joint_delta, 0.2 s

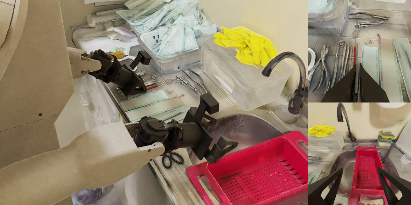R joints 31 -4 -3 127 -3 -27 1, 446 -243 148, 94 2 -35, 2 -100 1, 89. L joints -24 16 -22 -118 34 39 -42, 397 135 19, 68 5 -73, 8 -100 0, 8. Camera 21 -757 813, 32 68 -66, 91 -42 0

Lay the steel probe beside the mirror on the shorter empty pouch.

L500499500505499496500501
